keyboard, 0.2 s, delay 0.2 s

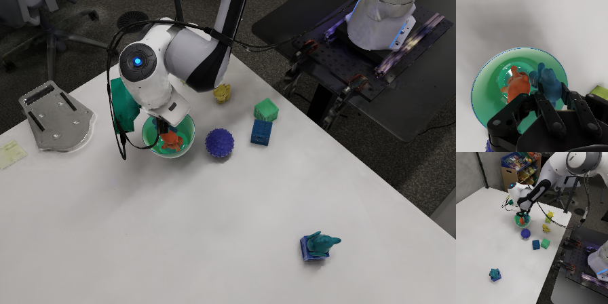R -188 741 476, -7 96 27, -13 -28 95, 33. Camera 826, -1 90 44, 100 1 0

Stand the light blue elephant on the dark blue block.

> d1 r27 x33
